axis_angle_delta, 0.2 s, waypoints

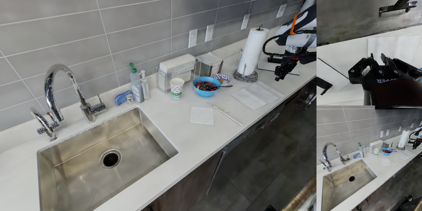R 490 -502 104, 0 -1 -100, 16 99 -1, 36. Camera 167 505 623, 66 -36 -66, -51 -86 -5

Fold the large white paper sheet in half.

position: 0.1 -1.8 -3.4; rotation: 0.08 0.97 0.24 0.2; gripper: 3.6
